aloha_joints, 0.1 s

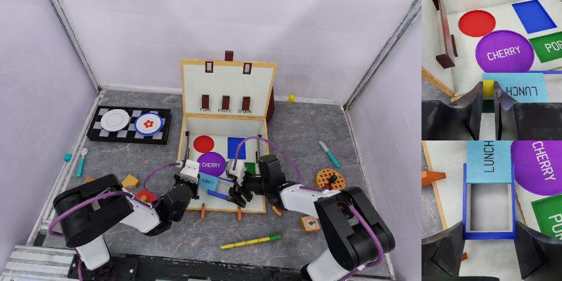R joints 25 97 37 14 -40 -34, 279 -64 38, 20 81 -55, 97 -24 0, 62. L joints -52 102 25 58 -37 -11, 310 63 63, 94 -23 -27, -24 -97 1, 14. Camera -83 -12 884, 55 3 -83, 8 -100 2
[-0.909, 1.776, 0.438, 1.013, -0.638, -0.199, 0.16, 0.443, 1.688, 0.647, 0.238, -0.693, -0.587, 0.71]

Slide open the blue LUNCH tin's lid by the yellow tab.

[-0.897, 1.762, 0.411, 1.024, -0.647, -0.196, 0.00, 0.443, 1.691, 0.646, 0.237, -0.706, -0.595, 0.24]
